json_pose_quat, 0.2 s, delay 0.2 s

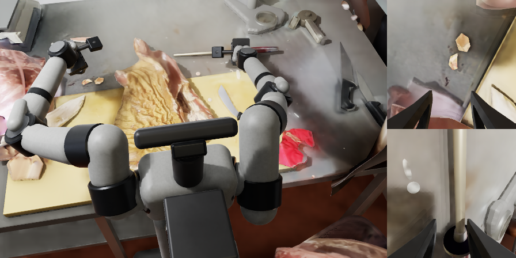R 696 -303 32, 69 -11 -72, 71 -10 69, 35. L 613 296 131, 41 -7 -91, -86 -36 -36, 43. Camera -364 48 1040, 58 -9 -81, -16 -99 0
{"right": {"position": [0.696, -0.303, 0.032], "rotation": [0.286, 0.701, 0.608, 0.241], "gripper": 0.035}, "left": {"position": [0.613, 0.296, 0.131], "rotation": [0.089, -0.803, 0.557, -0.193], "gripper": 0.043}}

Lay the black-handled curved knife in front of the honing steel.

{"right": {"position": [0.698, -0.302, 0.034], "rotation": [0.285, 0.702, 0.606, 0.243], "gripper": 0.036}, "left": {"gripper": 0.044}}
